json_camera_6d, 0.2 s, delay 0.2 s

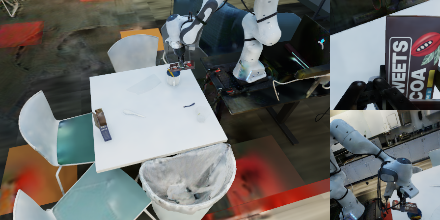R 124 -298 1415, 26 62 74, -6 78 -63, 64. Camera 1058, 0 -64 -77
{"arm": {"position": [0.124, -0.298, 1.415], "rotation": [0.964, -0.114, -0.241, -0.065, 0.778, -0.625], "gripper": 0.064}}

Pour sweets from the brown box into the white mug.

{"arm": {"position": [0.086, -0.266, 1.381], "rotation": [0.996, 0.033, -0.077, -0.074, 0.769, -0.635], "gripper": 0.024}}
